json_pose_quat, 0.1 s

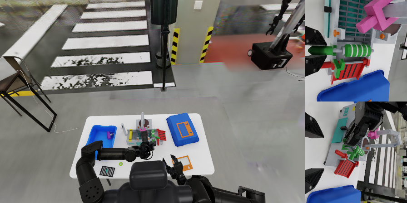R 290 -139 194, 85 31 -43, 35 -94 1, 57. L 436 -36 141, 57 -24 -78, -5 -96 26, 18. Camera -77 -35 1304, 64 -1 -77, -5 -100 -2
{"right": {"position": [0.290, -0.139, 0.194], "rotation": [0.090, -0.832, -0.151, -0.526], "gripper": 0.057}, "left": {"position": [0.436, -0.036, 0.141], "rotation": [0.135, 0.944, 0.017, 0.299], "gripper": 0.018}}

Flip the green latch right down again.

{"right": {"rotation": [0.090, -0.832, -0.150, -0.526]}, "left": {"position": [0.435, -0.037, 0.140], "rotation": [0.135, 0.945, 0.016, 0.299], "gripper": 0.000}}
